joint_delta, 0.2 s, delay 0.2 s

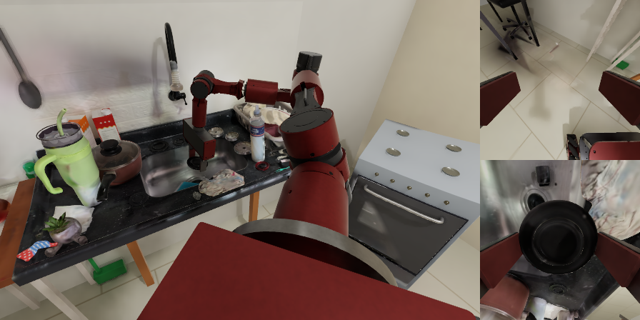R joints -24 9 28 -98 85 87 139, 447 -648 77, 14 1 -99, -83 55 -11, 80. L joints -66 -89 107 -128 18 56 -16, 470 416 -129, 76 -1 -65, 0 -100 2, 92. Torso joints 569. Base. Head -69 37. Camera 52 -54 606, 28 -75 -60, -93 -36 1

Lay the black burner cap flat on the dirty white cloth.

R497475486474507488490460 B500500501 E500500
